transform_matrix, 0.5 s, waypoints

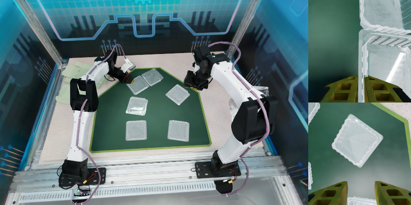R 362 -212 166, 29 17 -94, -19 -95 -23, 29. L 536 92 27, 12 -66 -74, -82 -48 30, 6. Camera -136 -6 824, 53 -3 -85, -6 -100 0
right matrix: 0.937 -0.193 0.290 0.362 -0.248 -0.954 0.167 -0.212 0.245 -0.228 -0.942 0.166; gripper: 0.029
left matrix: 0.553 -0.824 0.124 0.536 -0.572 -0.484 -0.662 0.092 0.606 0.295 -0.739 0.027; gripper: 0.006

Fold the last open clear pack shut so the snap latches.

right matrix: 0.937 -0.194 0.289 0.362 -0.249 -0.954 0.165 -0.213 0.244 -0.227 -0.943 0.166; gripper: 0.030
left matrix: 0.576 -0.805 0.143 0.533 -0.552 -0.512 -0.658 0.092 0.603 0.300 -0.739 0.035; gripper: 0.000
